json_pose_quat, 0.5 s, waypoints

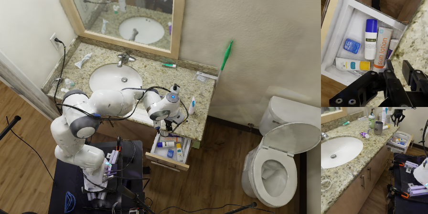R 469 208 82, -6 -7 -100, -8 99 -7, 22. Camera 406 -275 1332, 2 45 -89, 100 -4 0
{"arm": {"position": [0.469, 0.208, 0.082], "rotation": [0.033, 0.037, -0.998, 0.035], "gripper": 0.022}}

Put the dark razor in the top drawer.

{"arm": {"position": [0.465, 0.378, 0.175], "rotation": [0.004, 0.037, -0.997, 0.063]}}
